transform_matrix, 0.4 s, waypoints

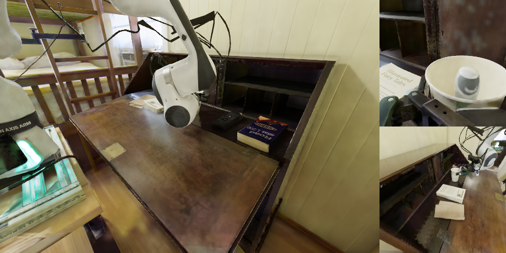R 603 -154 91, 80 59 -11, 59 -81 0, 84. Camera 86 -645 305, 62 62 -48, 71 -71 -1
matrix: 0.093 0.593 0.800 0.603 0.065 -0.805 0.589 -0.154 0.994 -0.003 -0.113 0.091; gripper: 0.084

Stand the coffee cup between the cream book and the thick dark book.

matrix: 0.176 0.588 0.790 0.598 0.126 -0.809 0.574 -0.157 0.976 -0.001 -0.217 0.060
